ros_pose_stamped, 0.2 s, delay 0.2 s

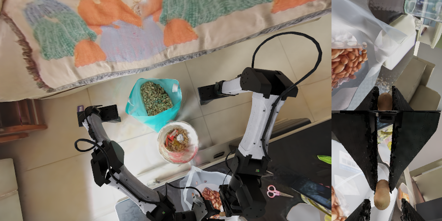R 499 136 557, 18 97 -17, 56 3 83, 31. L 492 171 557, 80 -23 -56, 57 2 82, 15. Camera 148 7 1168, -12 3 -99, 20 98 0
right_pose: {position: {x: 0.4990, y: 0.1361, z: 0.5573}, orientation: {x: -0.285, y: -0.708, z: -0.634, w: 0.126}}
right_gripper: {position: 0.0313}
left_pose: {position: {x: 0.4918, y: 0.1710, z: 0.5569}, orientation: {x: 0.655, y: 0.591, z: 0.250, w: 0.400}}
left_gripper: {position: 0.0151}

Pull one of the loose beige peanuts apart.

right_pose: {position: {x: 0.4964, y: 0.1402, z: 0.5562}, orientation: {x: -0.286, y: -0.706, z: -0.635, w: 0.130}}
right_gripper: {position: 0.0230}
left_pose: {position: {x: 0.4917, y: 0.1708, z: 0.5569}, orientation: {x: 0.655, y: 0.591, z: 0.249, w: 0.400}}
left_gripper: {position: 0.0111}
